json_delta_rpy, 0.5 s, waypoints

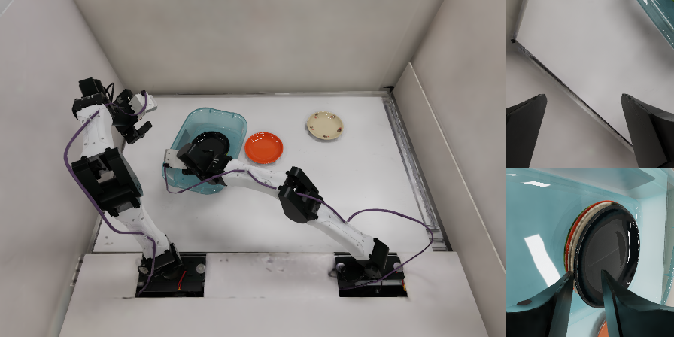R 373 235 68, 66 42 -63, 73 -15 66, 32. L 442 451 184, 59 -28 -76, -75 -54 -39, 85. Camera -167 45 906, 51 1 -86, 0 -100 -1

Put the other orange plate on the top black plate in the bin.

{"right": {"position": {"x": -24.4, "y": -50.6, "z": 82.0}, "rotation": {"roll": 0.0, "pitch": 0.4, "yaw": 0.8}, "grip": 0.32}, "left": {"rotation": {"roll": 0.1, "pitch": 0.0, "yaw": 0.0}, "grip": 1.00}}
